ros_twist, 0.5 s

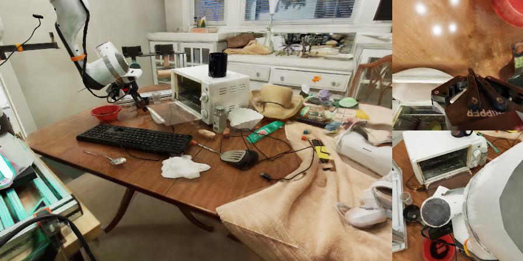R 585 216 31, 38 -11 -92, 31 95 1, 0. Camera 11 -654 417, 66 60 -46, 66 -75 -3

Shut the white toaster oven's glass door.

twist: {linear: {x: 0.041, y: -0.014, z: 0.118}, angular: {x: 0.00, y: 0.00, z: 0.00}}
gripper: {position: 0.000}
